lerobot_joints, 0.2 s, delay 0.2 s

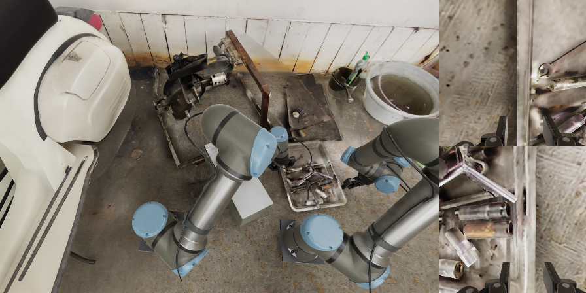R joints -124 -123 -127 -32 100 -47, 295 -580 73, -4 25 -97, 20 -95 -26, 37. L joints -127 -135 -106 -24 74 -49, 364 -258 73, -8 -28 -96, 21 -94 26, 40. Camera -161 48 1202, 49 2 -87, 7 -100 1
{"right_j1.pos": -123.9, "right_j2.pos": -123.2, "right_j3.pos": -126.9, "right_j4.pos": -31.9, "right_j5.pos": 100.1, "right_j6.pos": -47.1, "right_grip.pos": 42, "left_j1.pos": -127.5, "left_j2.pos": -135.4, "left_j3.pos": -105.7, "left_j4.pos": -24.0, "left_j5.pos": 73.6, "left_j6.pos": -49.3, "left_grip.pos": 45}

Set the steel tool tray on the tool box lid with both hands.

{"right_j1.pos": -124.0, "right_j2.pos": -123.8, "right_j3.pos": -126.7, "right_j4.pos": -31.7, "right_j5.pos": 100.1, "right_j6.pos": -47.3, "right_grip.pos": 42, "left_j1.pos": -127.9, "left_j2.pos": -136.4, "left_j3.pos": -105.1, "left_j4.pos": -23.7, "left_j5.pos": 73.8, "left_j6.pos": -49.5, "left_grip.pos": 45}
